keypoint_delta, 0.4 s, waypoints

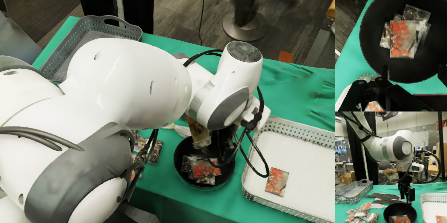R 136 839 446, -3 100 -9, -18 8 98, 70. Camera 961, 0 83 56, 100 0 0

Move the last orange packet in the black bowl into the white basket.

R488514493499499503505499495
